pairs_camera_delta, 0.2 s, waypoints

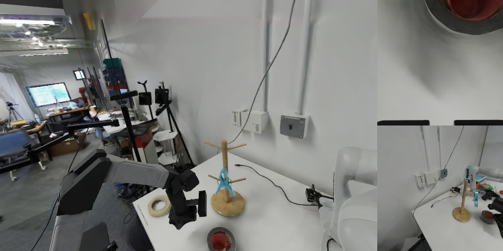R -43 406 598, 28 91 31, -11 35 -93, 0. Camera 641, -13 -93 -33

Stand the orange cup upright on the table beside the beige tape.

position x=+32 y=-12 z=-30 rotation rx=-0.7 ry=+0.1 rz=-4.9
